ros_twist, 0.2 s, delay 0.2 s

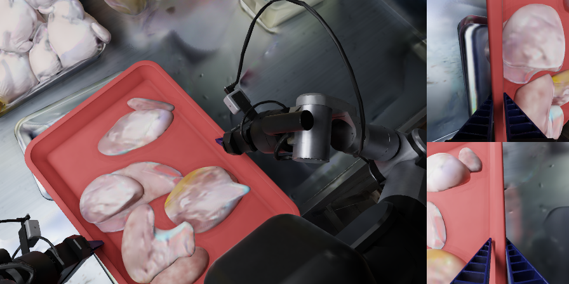R 378 -183 165, 58 32 -75, 9 -94 -34, 22. L 344 192 165, 12 -53 -84, 6 -84 54, 18. Camera 141 23 1026, 26 -20 -94, -61 -79 0

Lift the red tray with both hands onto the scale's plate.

right_twist: {linear: {x: -0.005, y: 0.034, z: -0.021}, angular: {x: 0.00, y: 0.00, z: 0.00}}
right_gripper: {position: 0.000}
left_twist: {linear: {x: -0.006, y: 0.034, z: -0.023}, angular: {x: 0.00, y: 0.00, z: 0.00}}
left_gripper: {position: 0.000}
